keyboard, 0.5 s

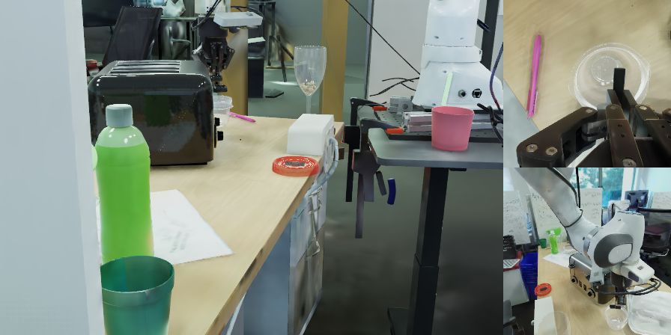R -96 229 1487, 0 100 0, -70 0 -72, 10. Camera 344, 0 29 96, 100 0 0

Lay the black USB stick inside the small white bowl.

> x10
